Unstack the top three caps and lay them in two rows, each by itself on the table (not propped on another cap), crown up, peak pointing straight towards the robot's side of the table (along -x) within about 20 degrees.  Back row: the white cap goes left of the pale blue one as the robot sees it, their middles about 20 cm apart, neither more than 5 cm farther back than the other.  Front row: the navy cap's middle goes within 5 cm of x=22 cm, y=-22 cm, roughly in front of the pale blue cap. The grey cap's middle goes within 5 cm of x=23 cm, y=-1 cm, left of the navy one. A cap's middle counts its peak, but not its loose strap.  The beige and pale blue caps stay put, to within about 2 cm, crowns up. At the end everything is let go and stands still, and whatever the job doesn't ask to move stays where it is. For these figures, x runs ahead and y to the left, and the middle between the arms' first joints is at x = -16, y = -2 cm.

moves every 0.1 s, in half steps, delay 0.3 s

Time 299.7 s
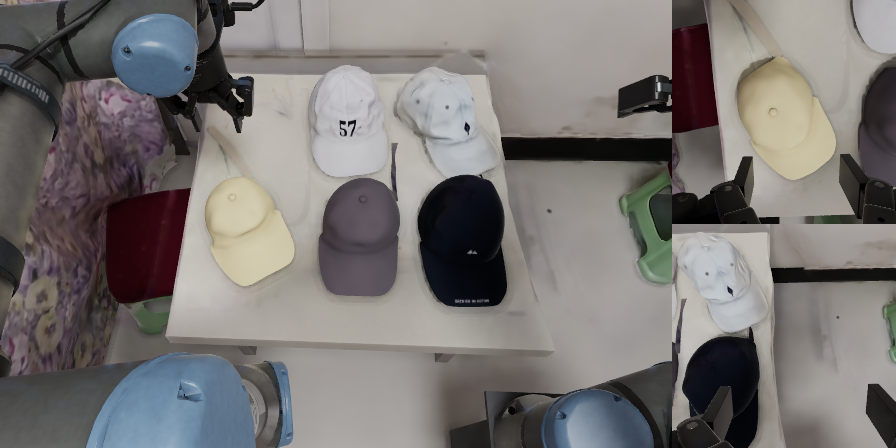C563 R604620350502589545600500497088 L455651369500600500600500496060

hold
hold
hold
hold
hold
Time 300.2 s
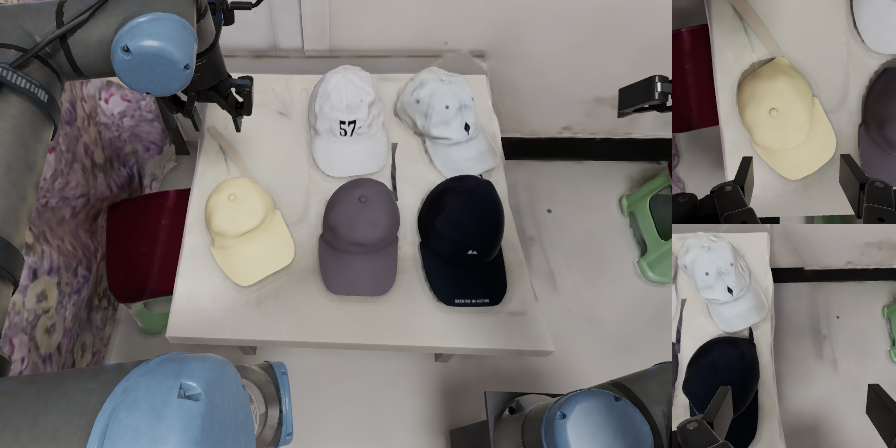C563 R604620350502589545600500497088 L455651369500600500600500496060

hold
hold
hold
hold
hold
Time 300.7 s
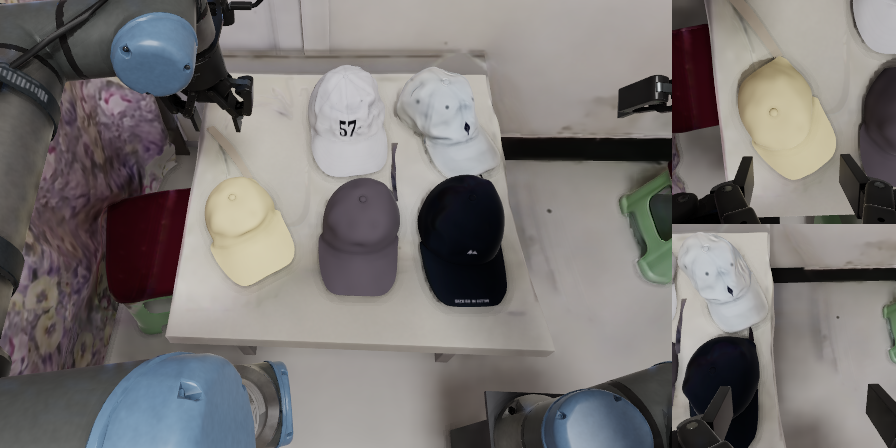C563 R604620350502589545600500497088 L455651369500600500600500496060

done
